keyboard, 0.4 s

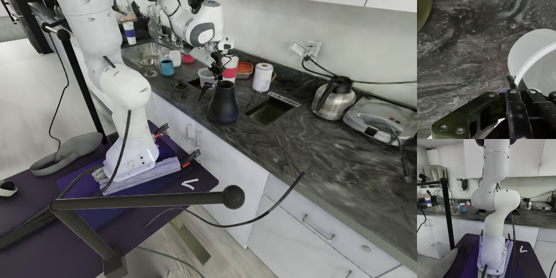R 38 447 980, 8 97 25, -67 -13 73, 5. Camera 549, 0 67 75, 100 0 0

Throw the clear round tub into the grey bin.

> f1 w1 x5
